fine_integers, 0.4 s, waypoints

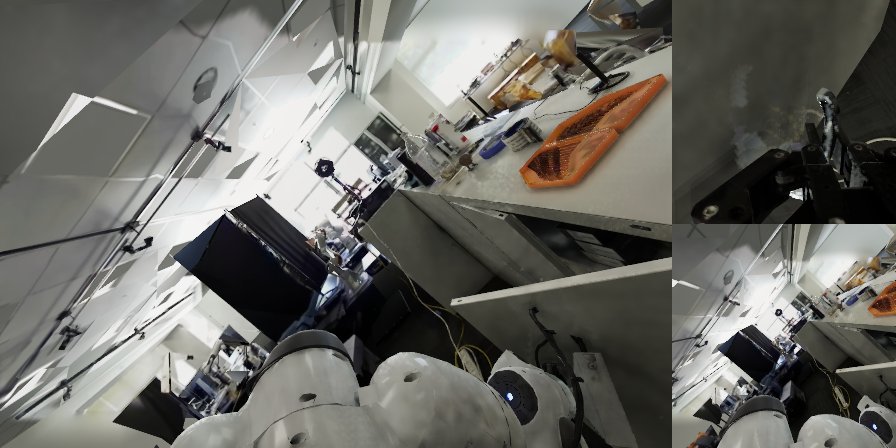R 563 -103 -341, 44 30 -85, -87 -8 -49, 14. Camera 230 -533 344, 54 84 -8, 52 -40 -76
56270,-10340,-34099,-19723,16818,-2050,1417

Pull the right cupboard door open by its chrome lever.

51398,-11165,-33889,-20628,16308,-1265,0
